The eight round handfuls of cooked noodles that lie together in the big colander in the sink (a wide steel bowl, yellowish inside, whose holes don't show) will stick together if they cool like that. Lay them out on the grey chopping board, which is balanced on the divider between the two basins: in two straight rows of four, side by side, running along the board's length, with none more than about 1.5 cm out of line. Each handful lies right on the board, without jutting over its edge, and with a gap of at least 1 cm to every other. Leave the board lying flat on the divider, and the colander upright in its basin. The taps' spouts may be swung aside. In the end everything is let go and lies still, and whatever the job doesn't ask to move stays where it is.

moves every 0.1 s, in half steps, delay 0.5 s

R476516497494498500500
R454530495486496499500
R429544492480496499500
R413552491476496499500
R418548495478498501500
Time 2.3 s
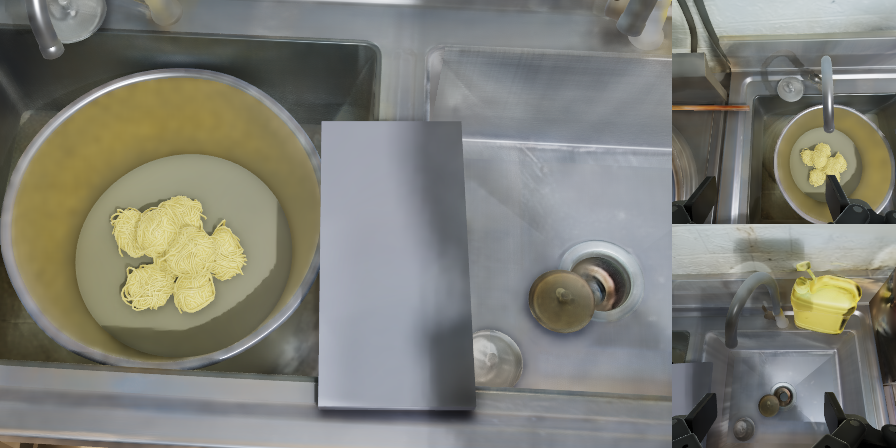C567 R590639347501588548600502495089e566596198 L409643351501589546600502494089e419597201

R418548495478498503500
R416550495476498503500
R422546494478498503500
R417546493476498503500
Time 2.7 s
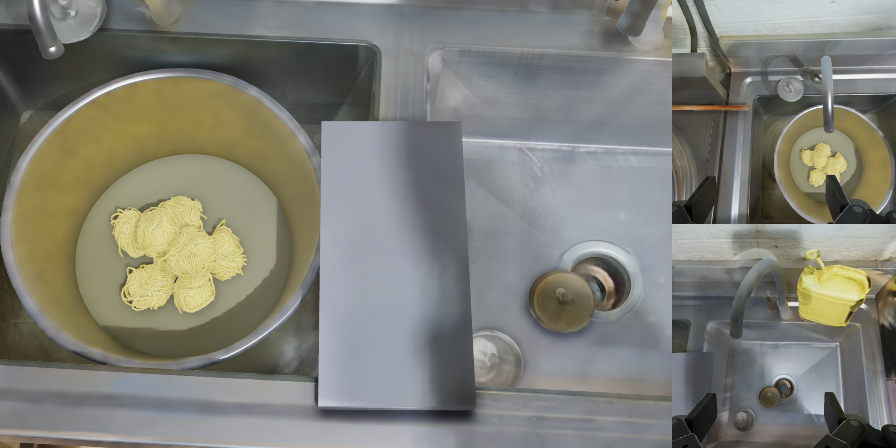C567 R585643346502590543600500497089e566596199 L409643351501589546600502494089e419597201

R413546493476498503500
R420540495476498503500
R416540495476498503500
R412540495474498503500
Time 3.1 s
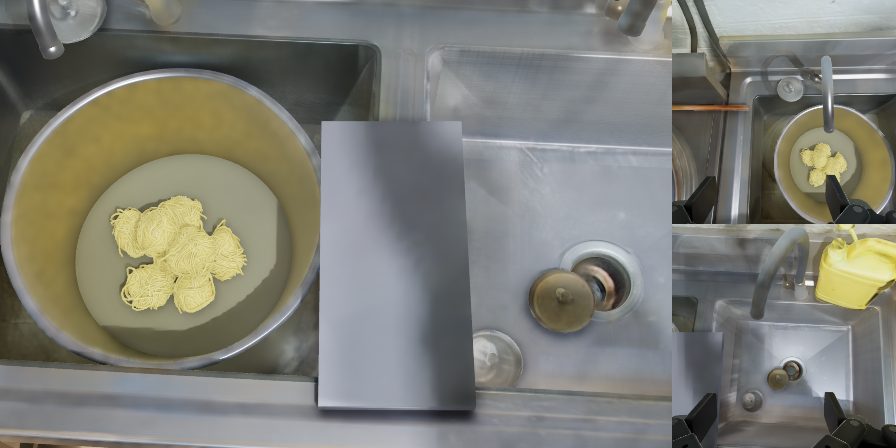C567 R574651344502594534600498500089e567592202 L409643351501589546600502494089e419597201

R416534497476498503500
R412536497480500503500
R410538497484502503500
R416536497488502503500
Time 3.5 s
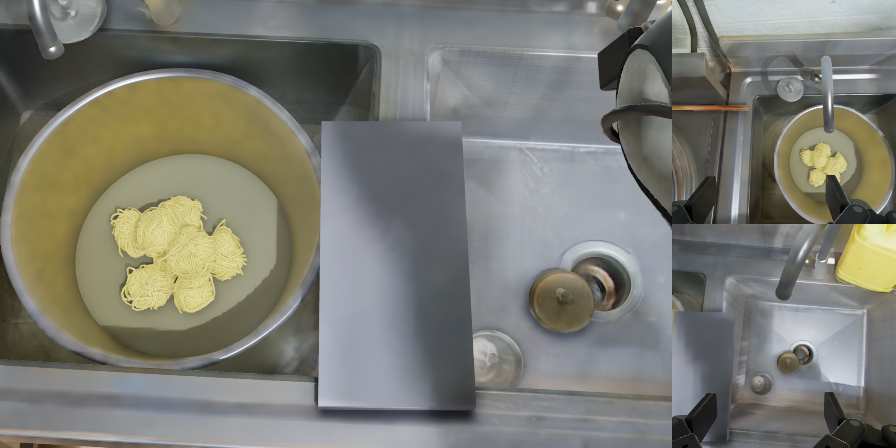C567 R563659342502597524600497503089e568588207 L409643351501589546600502494089e419597201

R412538499492502502500
R410540501496504504500
R414536503498504504500
R412542501498504504500
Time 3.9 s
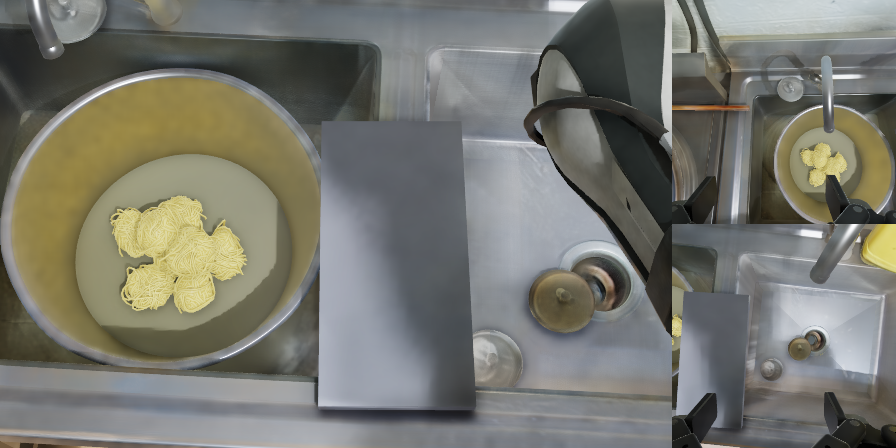C567 R553666341502599515600497506089e569583213 L409643351501589546600502494089e419597201

R410546499498504504500
R416544497498504504500
R414548495498504504500
R412550495498504506500
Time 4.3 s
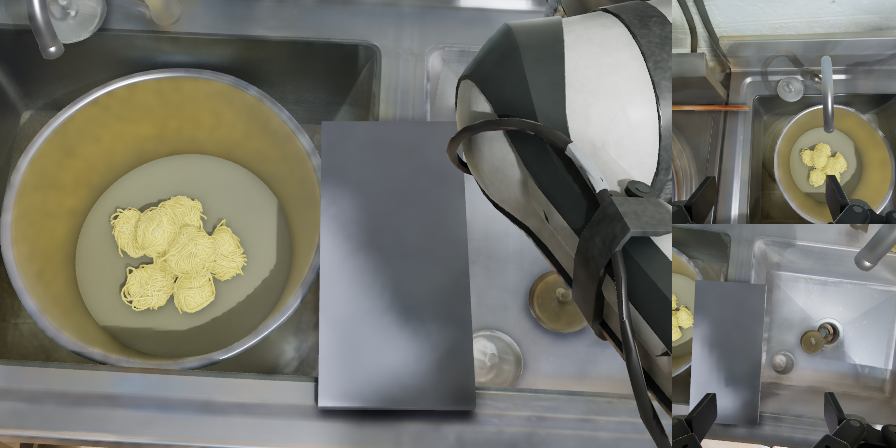C567 R542672340502599511600497507089e569580219 L409643351501589546600502494089e419597201

R418546497498504506500
R414548495498504506500
R410550495498504504500
R414546495498504504500
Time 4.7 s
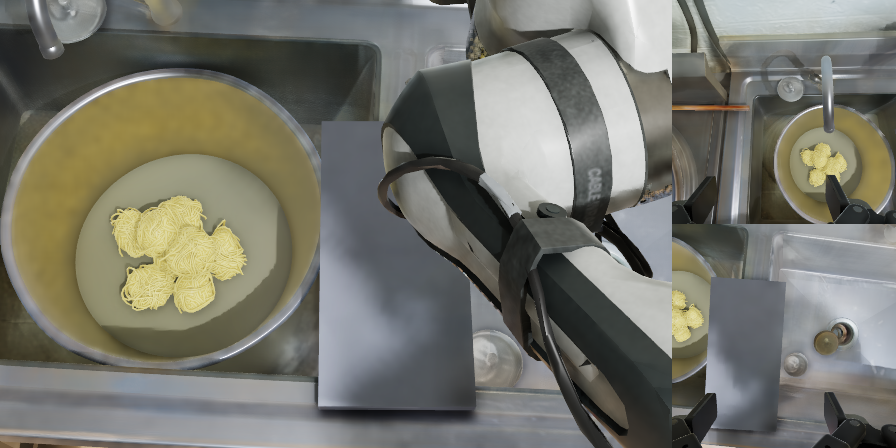C567 R531678339502599511600497507089e568577224 L409643351501589546600502494089e419597201

R408546495496504504500
R404546496496504506500
R410542499496504506500
R410548501496504504500
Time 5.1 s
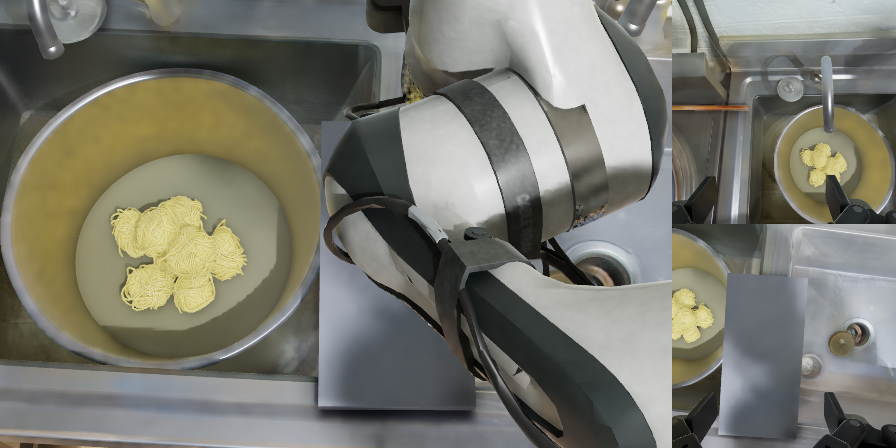C567 R521685338502599512600497507089e566575230 L409643351501589546600502494089e419597201

R410552503496504504500
R420548509
R421554513
R419558517
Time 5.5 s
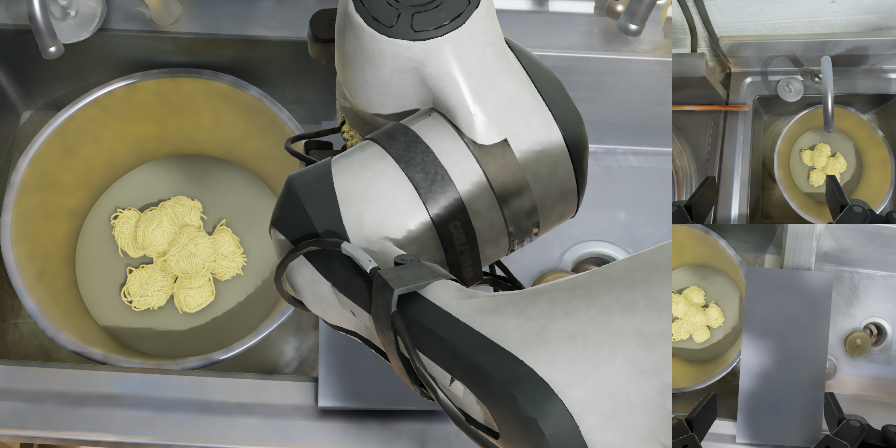C567 R510692336502599512600497507089e563573237 L409643351501589546600502494089e419597201

R425554516
R419560517
R417562519496500504500
R421560519496500504500
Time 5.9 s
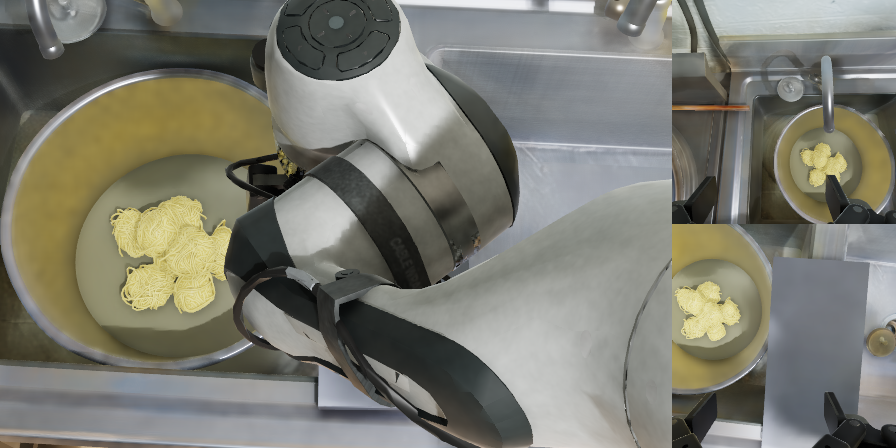C567 R498700334501599512600499507089e560571248 L409643351501589546600502494089e419597201

R419566517494498504500
R417570519492498504500
R423564520494498504500
R423570520494496504493
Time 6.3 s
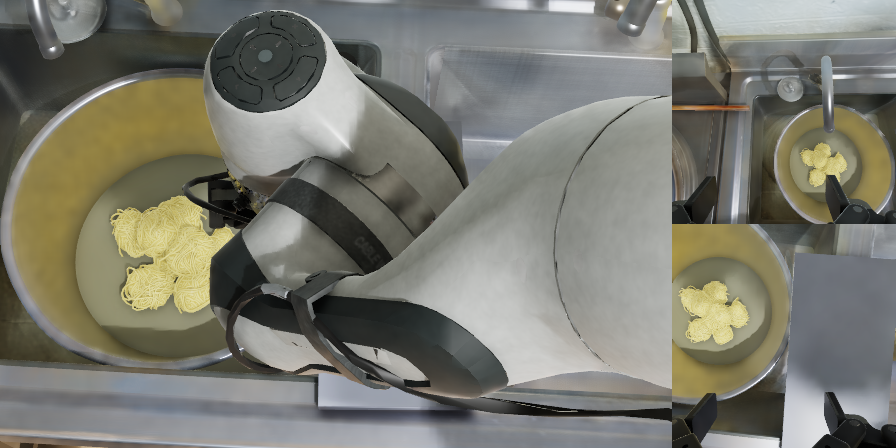C567 R490708335502599513600497507089e557571263 L409643351501589546600502494089e419597201

R427572520496496502493
R433566520498496502494
R447550517
R455540519
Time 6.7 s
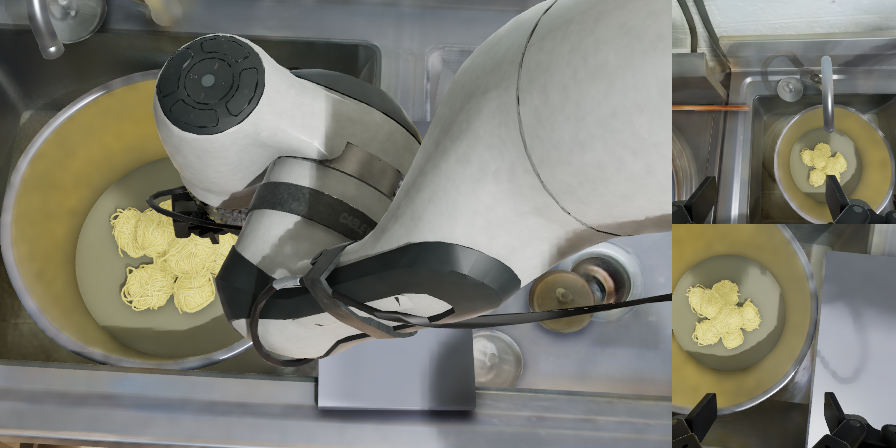C567 R480716337502599513599497510089e556575282 L409643351501589546600502494089e419597201

R461532520
R465528520502500500500
R467526516
R471524514
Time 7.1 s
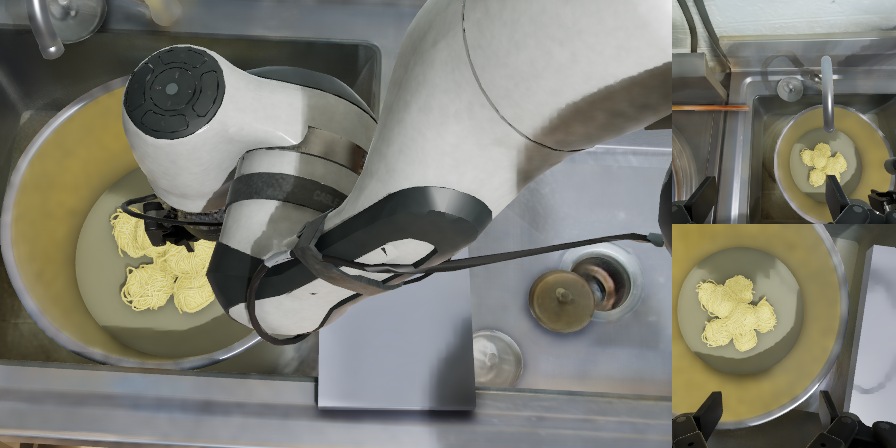C567 R472726339501599510599498513082e552582297 L409643351501589546600502494089e419597201

R475522513504500500500
R477520515
R477518515
R477518513
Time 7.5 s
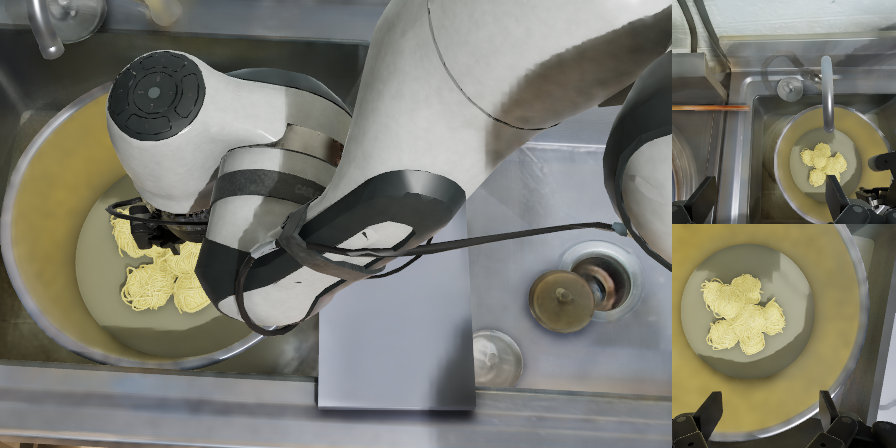C567 R469731340501600509599498514082e549586303 L409643351501589546600502494089e419597201

R481514513
R483510511
R487506511
R489504511
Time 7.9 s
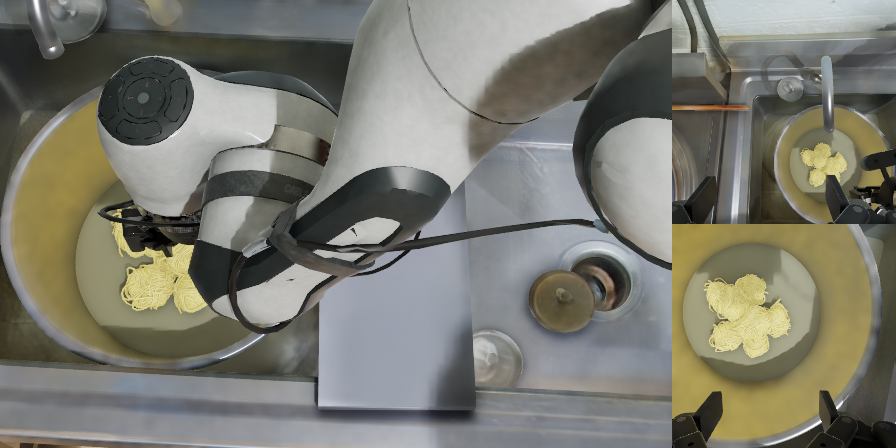C567 R466734341500600509599498516082e547589305 L409643351501589546600502494089e419597201

R491502511
R490502509
R490504507
R494504504
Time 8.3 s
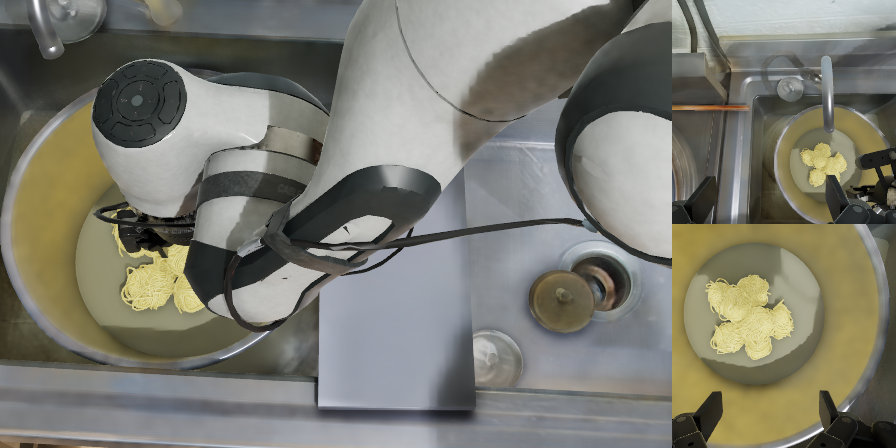C567 R464736341500600509599498516082e546591307 L409643351501589546600502494089e419597201

R496502502
hold
hold
R504498500
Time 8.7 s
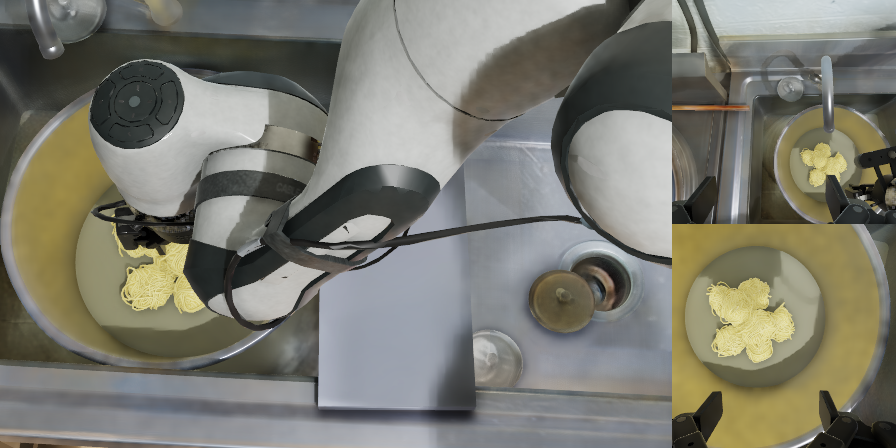C567 R464736342500599510599498515082e545591307 L409643351501589546600502494089e419597201

R504498500
hold
hold
hold
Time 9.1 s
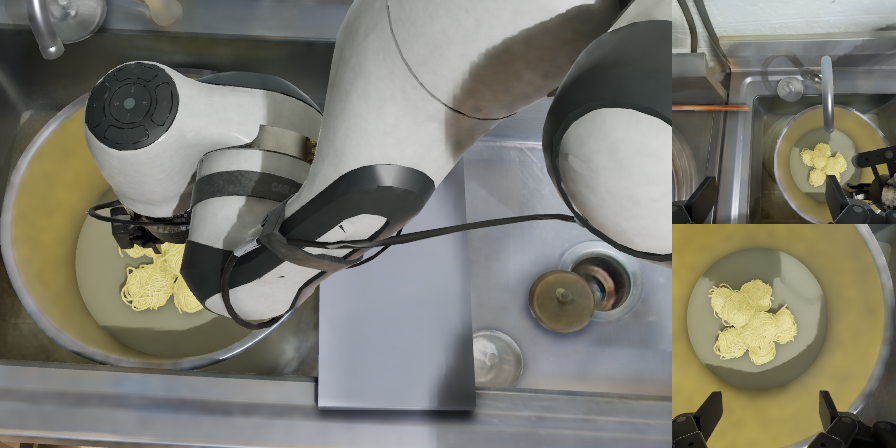C567 R463736342500599511599499515082e545592308 L409643351501589546600502494089e419597201

R486520505
R471544512
R455568517
R445582517
R443582517
R455564515
R463552516
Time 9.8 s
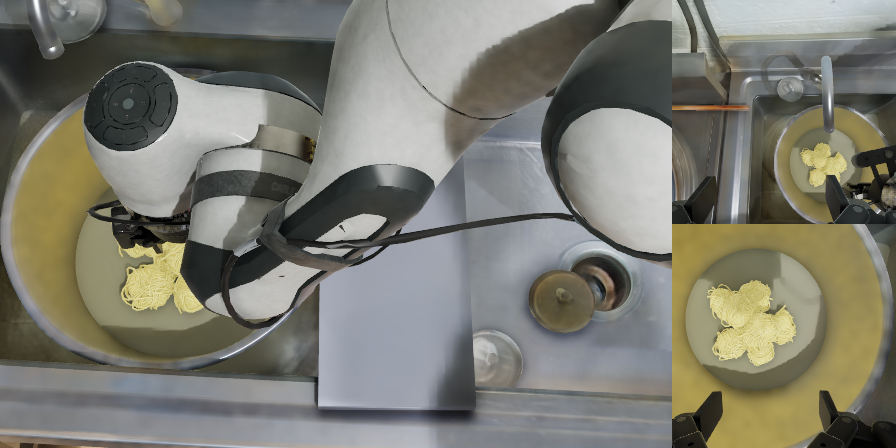C567 R463737343501599511599498515082e544593308 L409643351501589546600502494089e419597201

R469538516
R473530516
R475526511
R478524509
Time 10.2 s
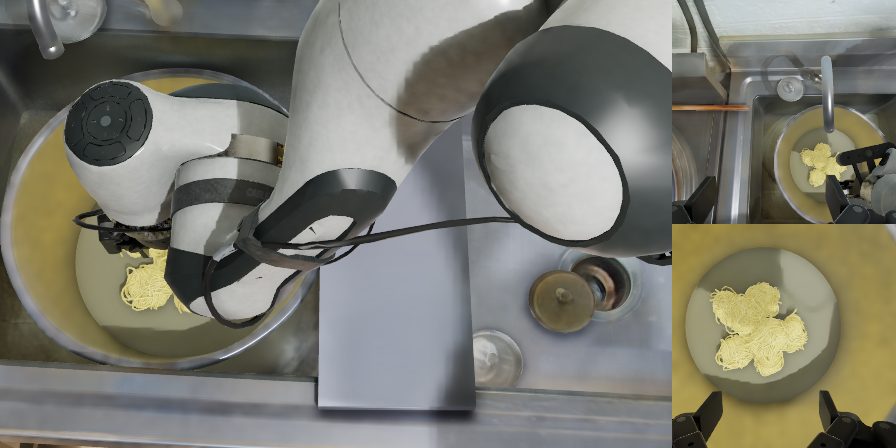C567 R457746345501599511599497515082e538600312 L409643351501589546600502494089e419597201

R480522507
R482520507
R484520507
R484520507
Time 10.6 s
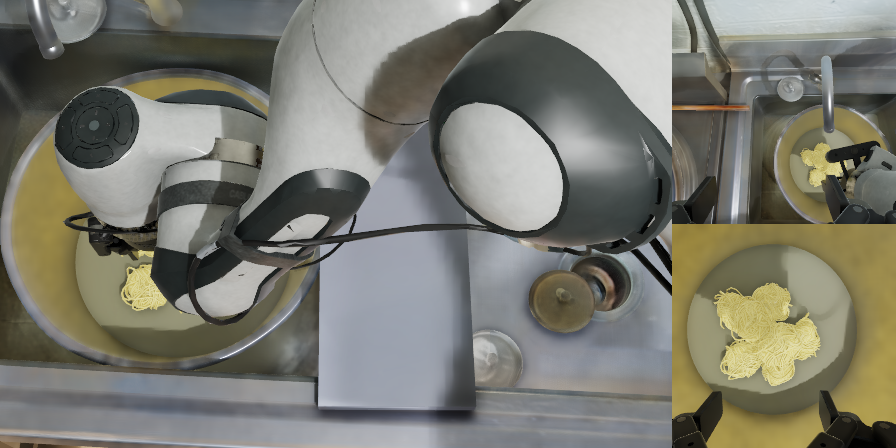C567 R453753347501599511599498515082e534607315 L409643351501589546600502494089e419597201

R486516505
R490512505
R492506502
R496504502
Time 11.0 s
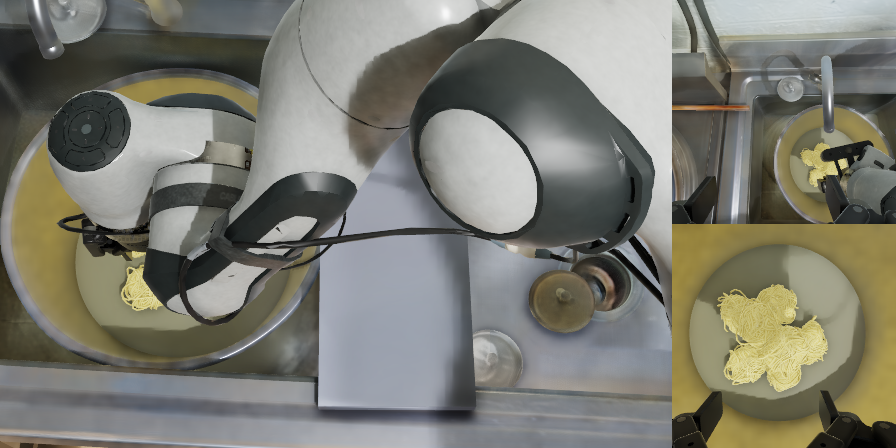C567 R451755347501599511599498515082e532610316 L409643351501589546600502494089e419597201

R496502502
hold
hold
hold
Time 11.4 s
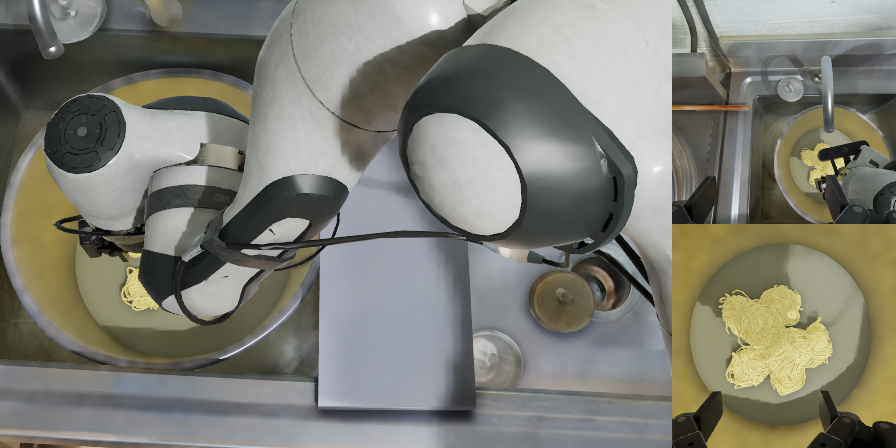C567 R449757348501599511599498515082e531612317 L409643351501589546600502494089e419597201

hold
hold
hold
hold
hold
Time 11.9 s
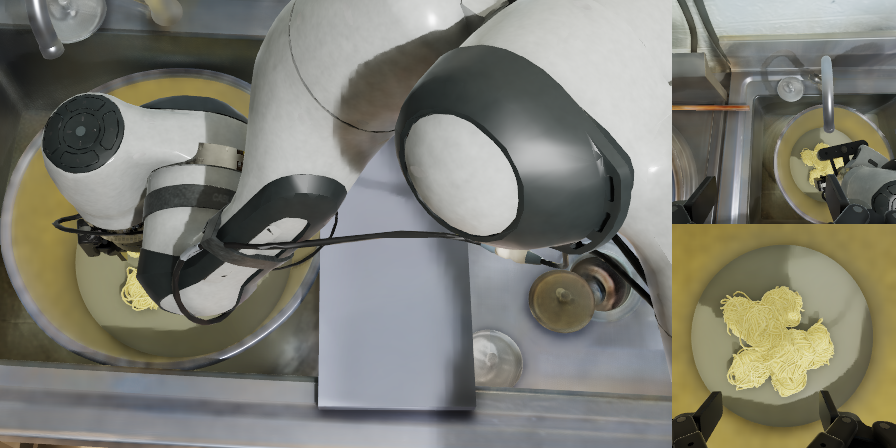C567 R449757348501599511599498515082e530612317 L409643351501589546600502494089e419597201

R509524514498488500500
R516548527494478498500
R522572537492470498500
R520586541490466499500
R512570531492474502500
R501564522492482504500
R493554512494490504500
R490538507496492506500
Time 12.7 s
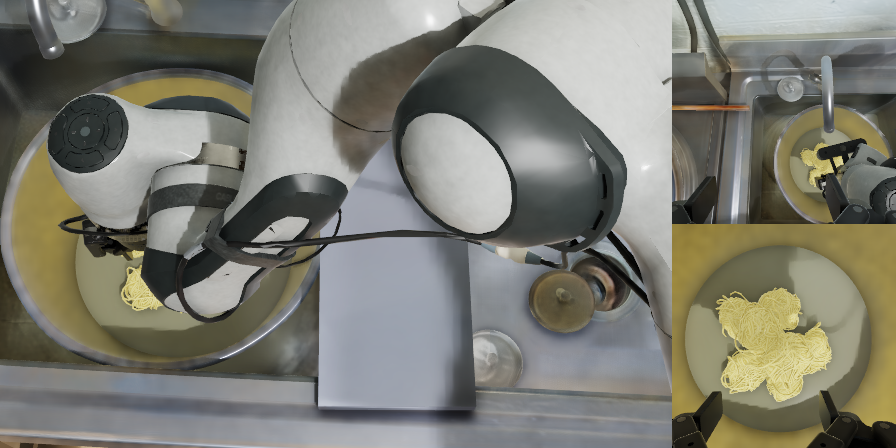C567 R450759349501599511598497517082e530613317 L409643351501589546600502494089e419597201

R490534507498494506500
R490530505498494506500
R492528504500494504500
R490526503500494504500
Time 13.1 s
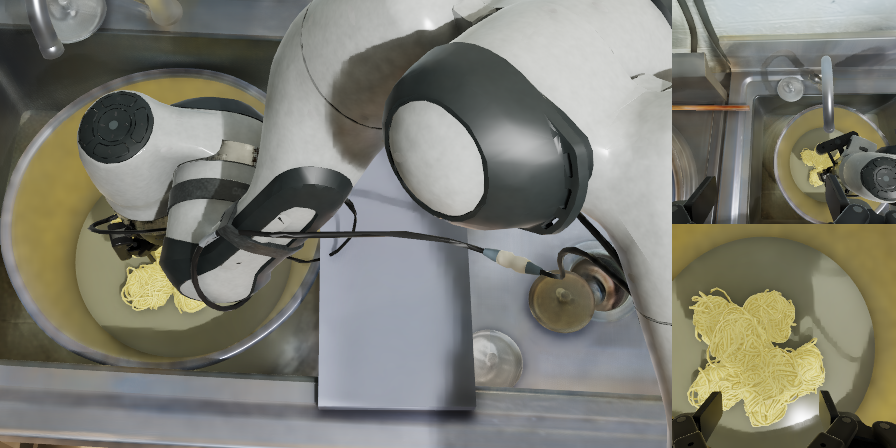C567 R454772354503600508596495529082e530623322 L409643351501589546600502494089e419597201

R490516503500494504500
R490514503498494504500
R492514502498494504500
R494516502498494504500
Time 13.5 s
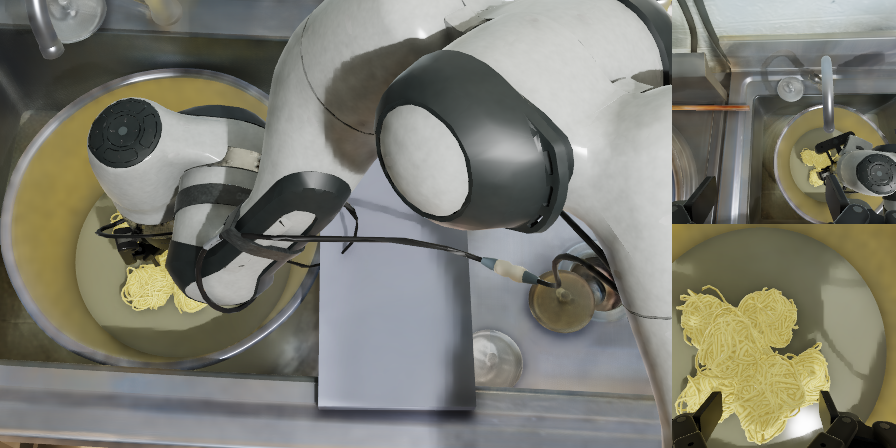C567 R454777355502600507595496529082e529628324 L409643351501589546600502494089e419597201

R496518500500494504500
R496516500500494504500
R494510500500494506500
R492504500498496506500
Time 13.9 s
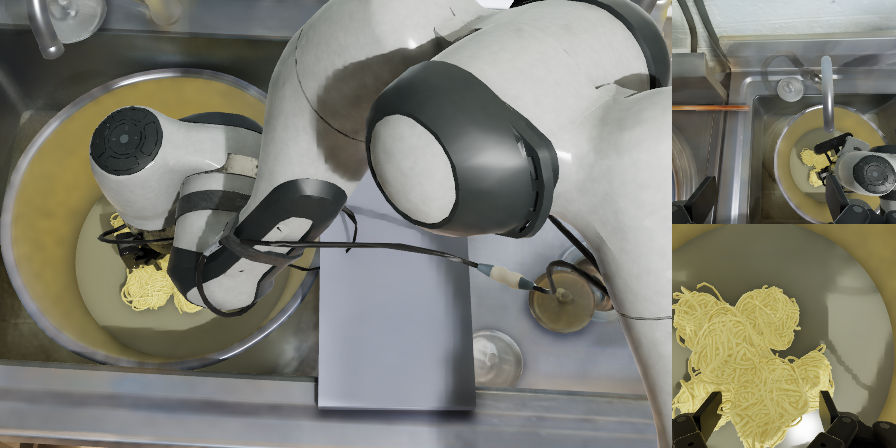C567 R454781355503600507595495530082e528631324 L409643351501589546600502494089e419597201

R492500502498496504500
R492498502498496504500
R492498500498496504500
R494498498
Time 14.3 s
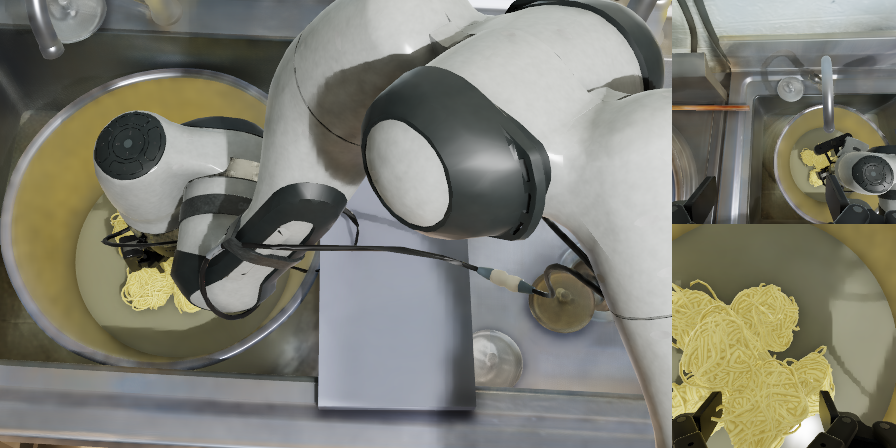C567 R455783355503600507595495530082e528632324 L409643351501589546600502494089e419597201

hold
hold
hold
hold
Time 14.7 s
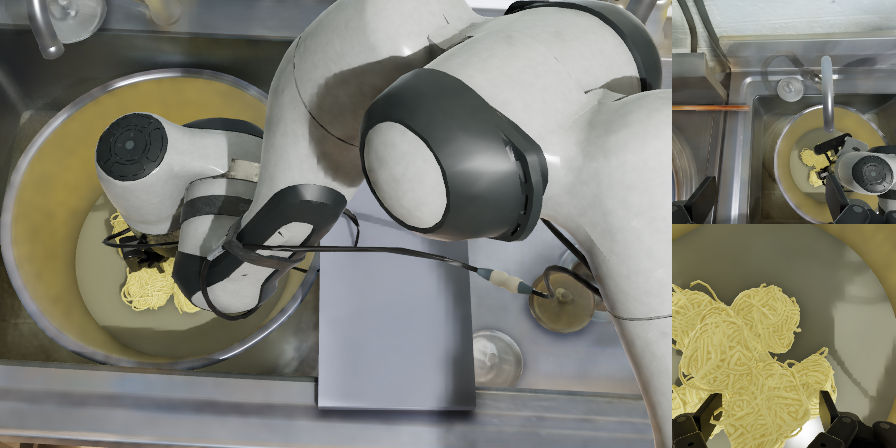C567 R454783355502600507595496531082e528633324 L409643351501589546600502494089e419597201

hold
R502500498498502500460
R502500498498502500460
R500498496498502500460
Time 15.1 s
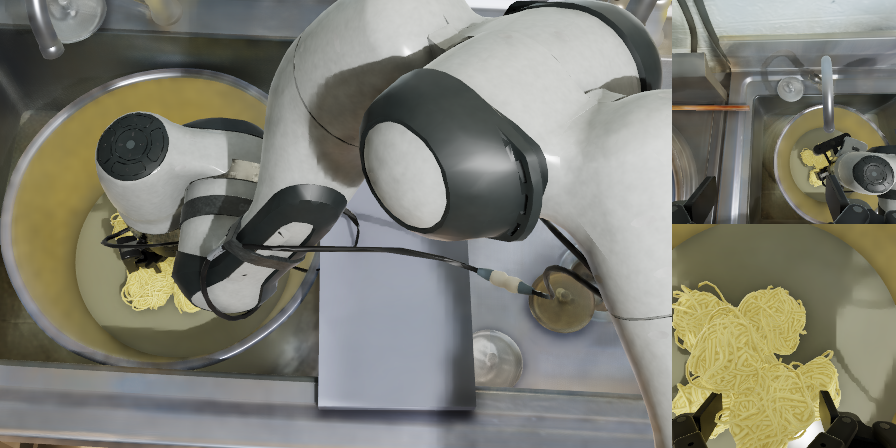C567 R453783355501600508594497533082e528633324 L409643351501589546600502494089e419597201

R500498496498500500460
R502500496500500500460
R502500496500500500460
R502500496500500500460
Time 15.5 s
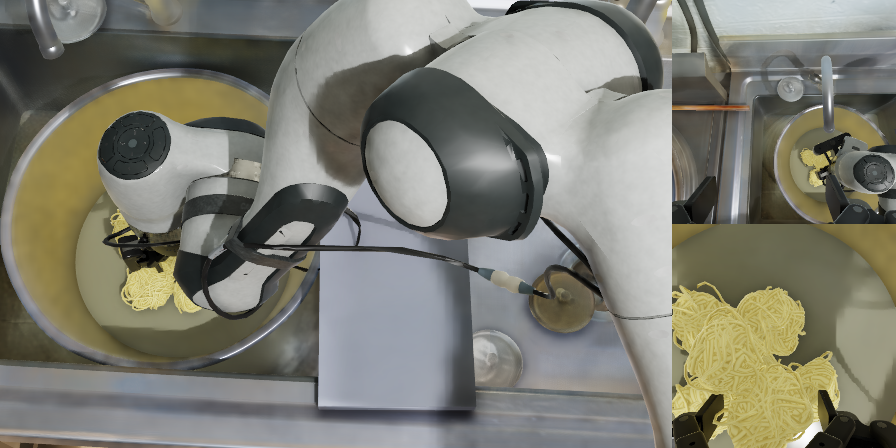C567 R454783356501600507594497533071e528633324 L409643351501589546600502494089e419597201

R502500496
R502500496
R502500496
R502500496
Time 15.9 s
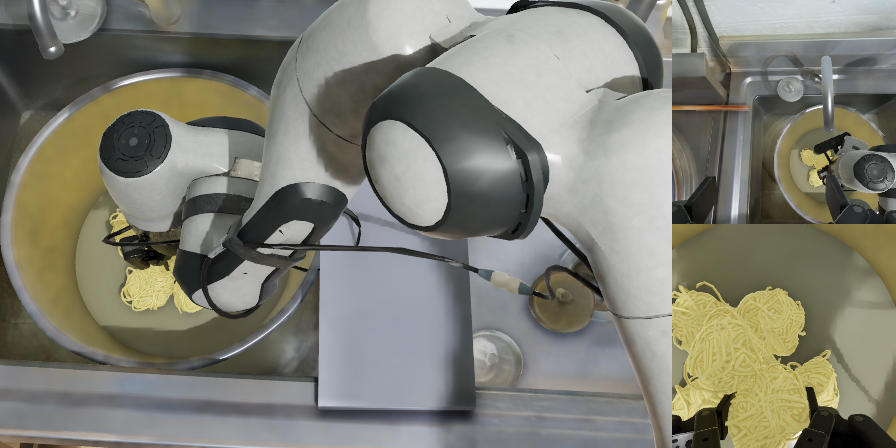C567 R453783356500600507595497532060e528633324 L409643351501589546600502494089e419597201

R504480494
R508462492
R515424489
R525388489
R540360496
R556344499
R574344500502502494490
R586350499502502492490
R590356497502502492490
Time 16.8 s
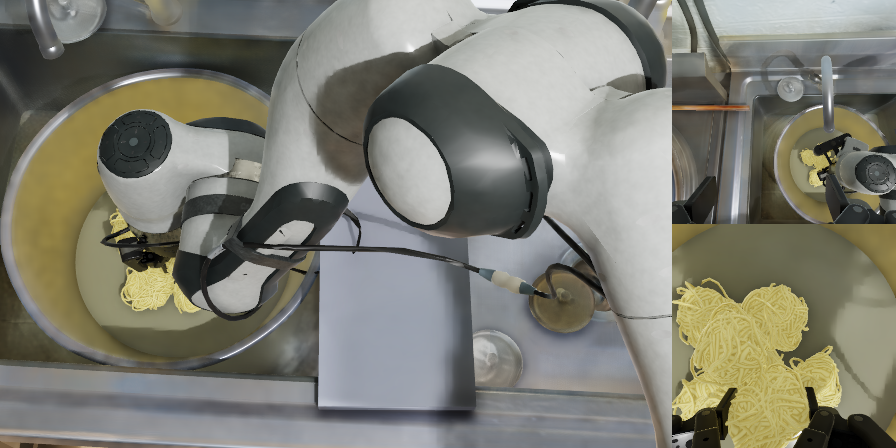C567 R453782354499600506595498532060e528632324 L409643351501589546600502494089e419597201

R590360497502500492490
R594366499502500494490
R598370502504502494490
R607376508504502494490
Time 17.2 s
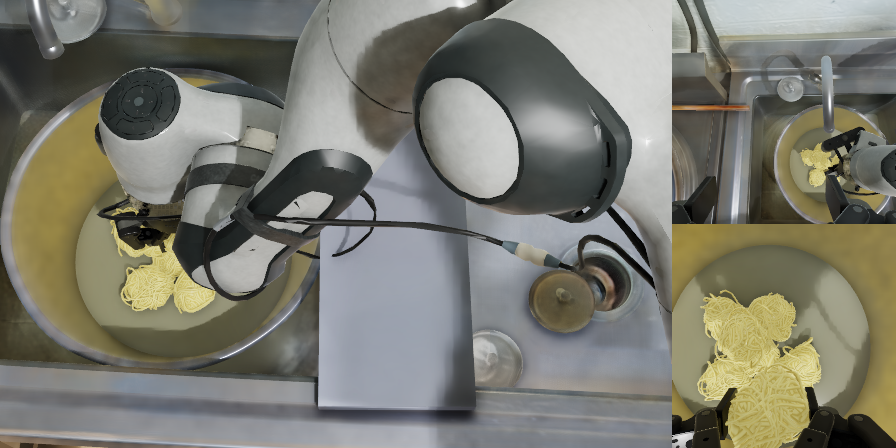C567 R456763355497600506595501531060e536616322 L409643351501589546600502494089e419597201

R613382510504502492490
R619392513504502492490
R625402517506502492490
R621418517506502492490
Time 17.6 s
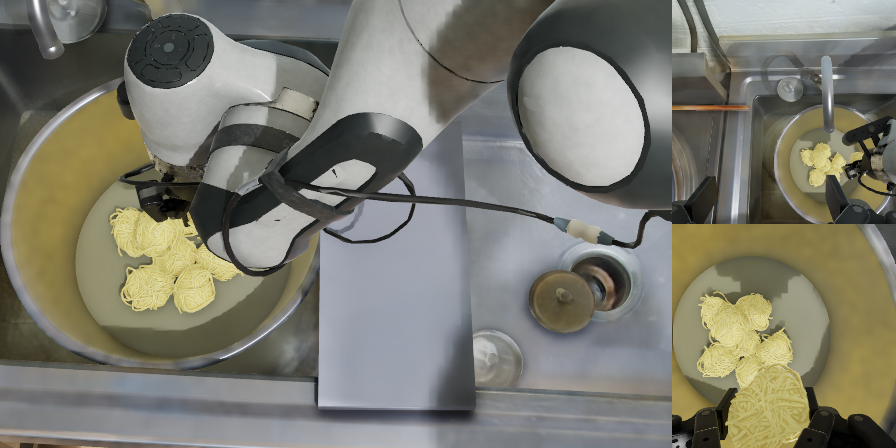C567 R466745356497600505595501530060e546600316 L409643351501589546600502494089e419597201

R617430517506502492490
R599444514504502494490
R595452515504502494490
R595458519504500494490
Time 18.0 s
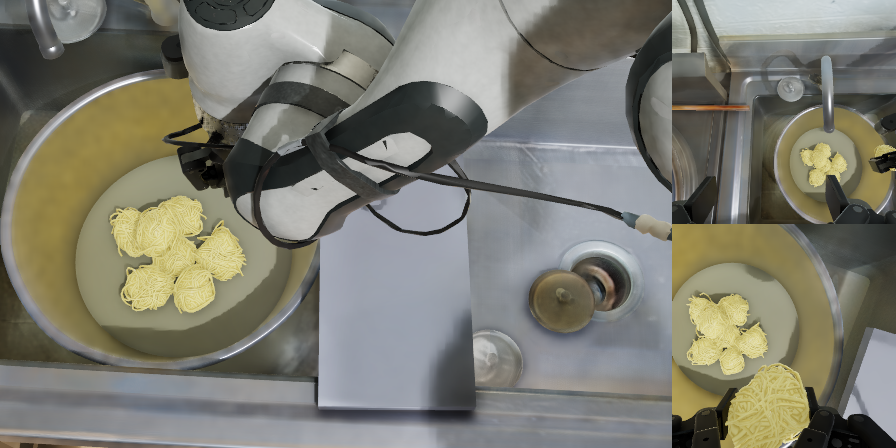C567 R479731358497600505596501529060e556588308 L409643351501589546600502494089e419597201

R587462519506500496490
R591466523506502496490
R594468525506502496490
R585470523506502496490
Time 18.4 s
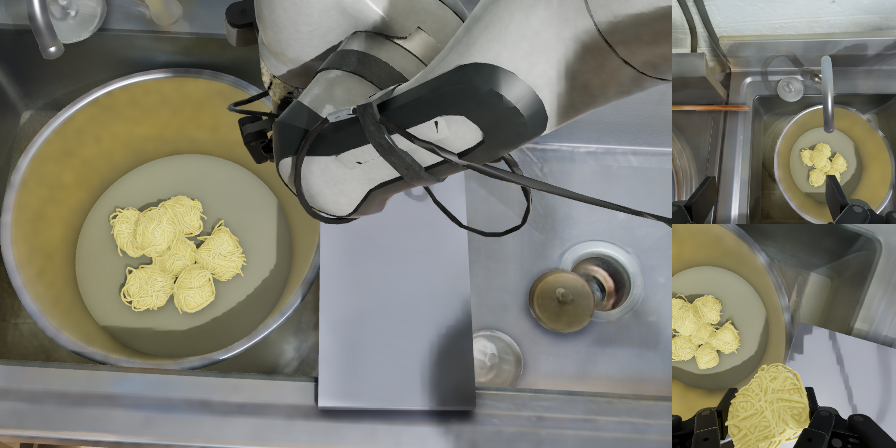C567 R493724361498600505596500528060e562582300 L409643351501589546600502494089e419597201

R581488523506500496490
R573504522508500498490
R565514520506500498490
R549510517506500498490
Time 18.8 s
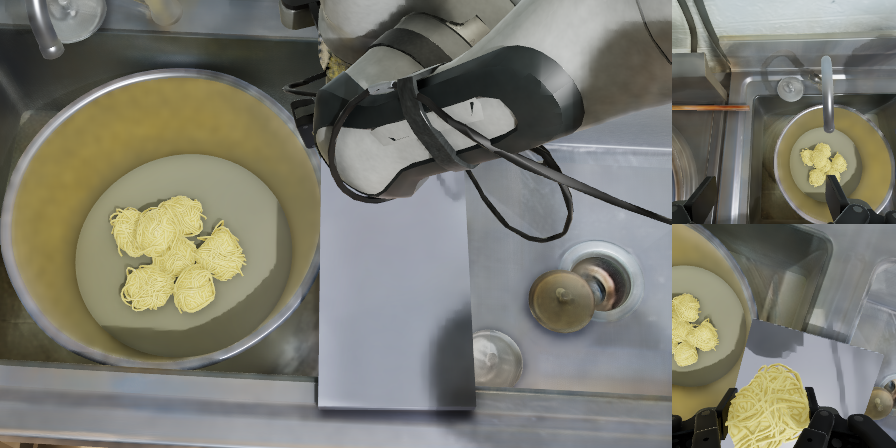C567 R507721364499600504596500527060e565578294 L409643351501589546600502494089e419597201

R531516516506498496490
R517520517506498496490
R507526516506498498490
R501528514
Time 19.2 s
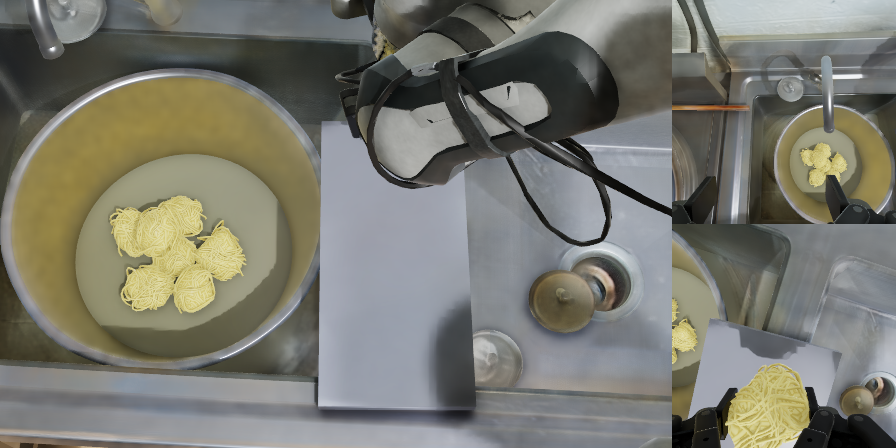C567 R519722367499600504597500526060e567577292 L409643351501589546600502494089e419597201

R497526512
R497522512
R497518514
R497516514
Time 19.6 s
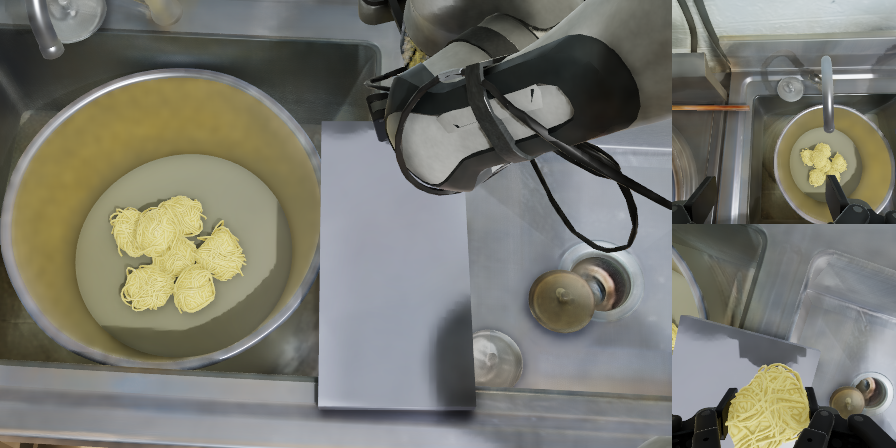C567 R524725368500600505597499526060e569578294 L409643351501589546600502494089e419597201

R497514516504502496490
R495508516504502496490
R495502518506500496490
R493498522506500498490
